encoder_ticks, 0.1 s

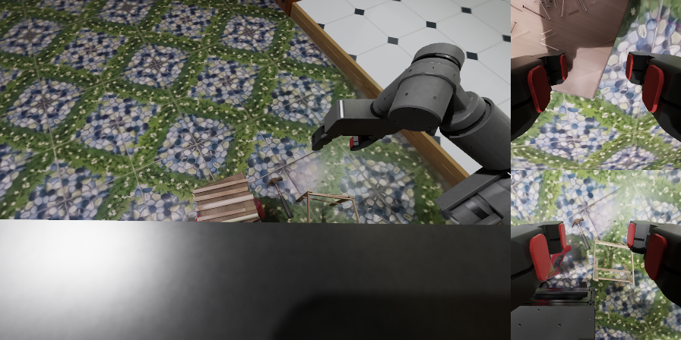R joints 146 -82 32 96 40 -109 -116, 560 -263 302, 28 0 -96, 0 -100 0, 106. L joints -67 -61 93 -69 -33 55 72, 171 685 -90, -13 2 -99, -91 -41 12, 106. Torso joints 435. Base. Camera 137 -2 984, 43 0 -90, 1 -100 1
3715,1117,2417,3144,2501,803,724,106,1287,1359,3101,1258,1676,2678,2866,106,435,0,0,2048

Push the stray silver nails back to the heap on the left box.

3715,1117,2417,3144,2501,803,724,106,1289,1357,3102,1251,1680,2682,2860,105,435,0,0,2048
